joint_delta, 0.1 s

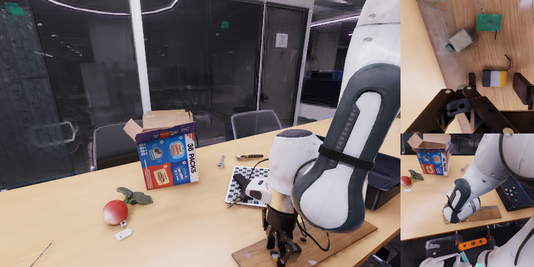R joints 14 12 4 -160 -1 173 -52, 352 121 24, 0 0 -100, -94 34 0, 51. Camera 106 480 506, 83 -46 -32, -49 -87 -2

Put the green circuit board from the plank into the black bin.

R500500500500499498501501
